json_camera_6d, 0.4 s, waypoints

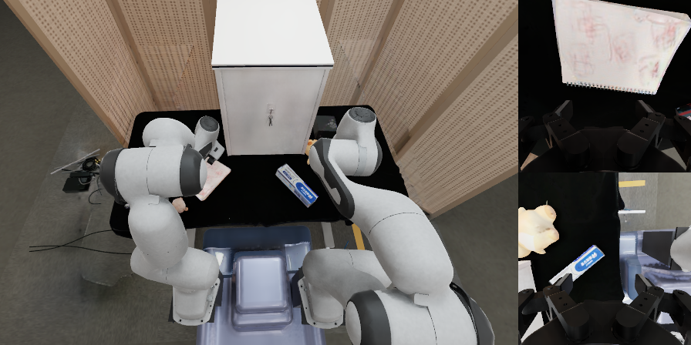R 262 14 954, -2 51 86, -2 86 -51, 85. L -283 -63 1213, -32 34 88, -48 75 -46, 85. Camera 1122, 2 -51 -86
{"right": {"position": [0.262, 0.014, 0.954], "rotation": [1.000, 0.028, 0.007, -0.021, 0.861, -0.507], "gripper": 0.085}, "left": {"position": [-0.283, -0.063, 1.213], "rotation": [0.819, 0.569, 0.076, -0.477, 0.747, -0.463], "gripper": 0.085}}

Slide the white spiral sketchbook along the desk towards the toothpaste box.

{"right": {"position": [0.262, 0.014, 0.954], "rotation": [1.000, 0.028, 0.007, -0.021, 0.861, -0.507], "gripper": 0.085}, "left": {"position": [-0.329, -0.087, 1.239], "rotation": [0.756, 0.654, 0.033, -0.582, 0.693, -0.425], "gripper": 0.085}}
